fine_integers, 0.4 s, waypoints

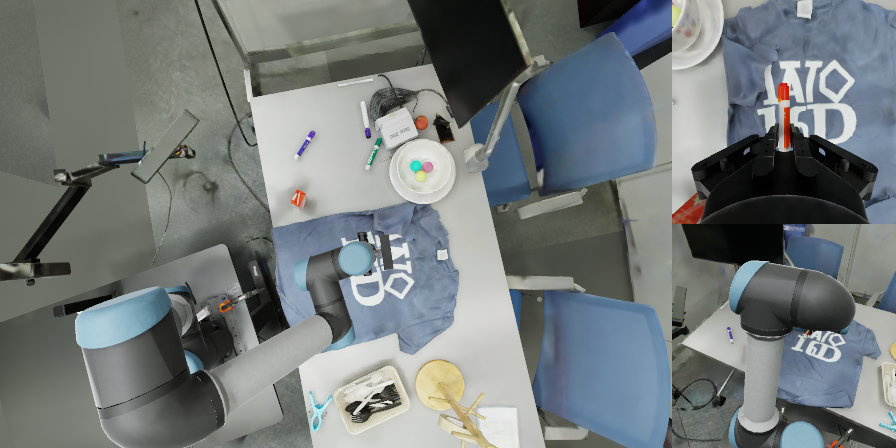R 572 105 105, 18 -4 -98, -22 -98 0, 16. Camera 492 162 1084, 2 6 -100, 94 -35 0
57247,10462,10506,30872,-3397,2804,1647

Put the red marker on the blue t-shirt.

59658,2762,4232,31009,-2941,2690,1
